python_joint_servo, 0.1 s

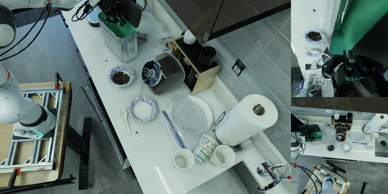R joints 28 7 26 -113 -48 122 117, 476 425 246, 56 -19 -80, 56 80 20, 14. Camera 544 -410 988, 3 46 -89, 100 -6 0
arm.servo_j([0.496, 0.125, 0.446, -1.965, -0.838, 2.124, 2.037])
arm.gripper.move(0.014)

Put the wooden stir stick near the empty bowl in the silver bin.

arm.servo_j([0.428, 0.028, 0.406, -1.999, -0.621, 2.199, 1.998])
arm.gripper.move(0.013)
